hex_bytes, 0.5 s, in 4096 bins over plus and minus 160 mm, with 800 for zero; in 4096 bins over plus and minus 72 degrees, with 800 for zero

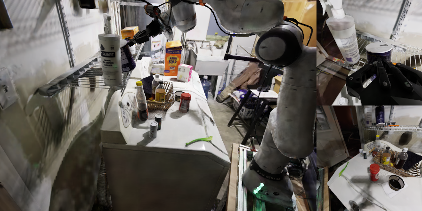R -126 169 836, -81 49 -32, -37 -1 93, 3. Camera 621, 3 53 85, 100 -6 0

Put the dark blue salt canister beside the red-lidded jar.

7568288158077FE801B20
